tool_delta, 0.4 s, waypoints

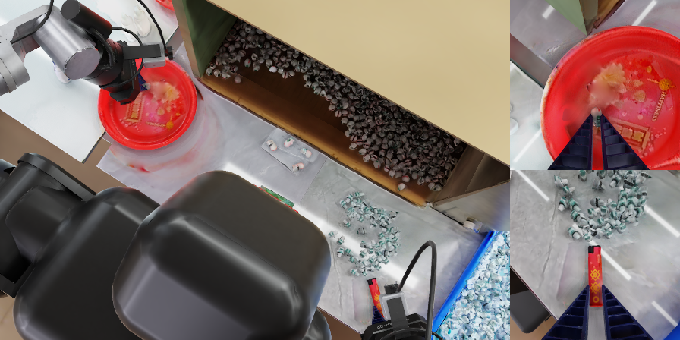R 248 1125 -67, -14 85 51, 97 0 25, 18. L -236 1120 391, 34 94 6, 17 0 -98, 12. Camera 1139, 0 98 18, 100 0 0

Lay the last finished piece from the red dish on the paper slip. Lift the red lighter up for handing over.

R567477485515499476493 L554542483499500502495
